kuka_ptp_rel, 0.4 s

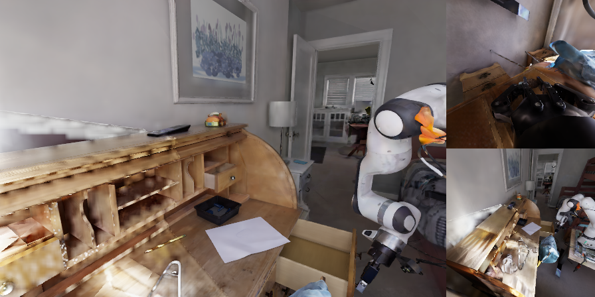R joints -8 47 -23 -132 82 122 -115, 355 -105 -110, 19 63 -76, -24 78 58, 32. Camera 167 679 543, 75 -63 -21, -64 -76 -1

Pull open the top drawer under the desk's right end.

PTP_REL {A1 0.03, A2 -0.07, A3 0.06, A4 0.03, A5 -0.32, A6 0.16, A7 0.30}
GRIP(59.5)
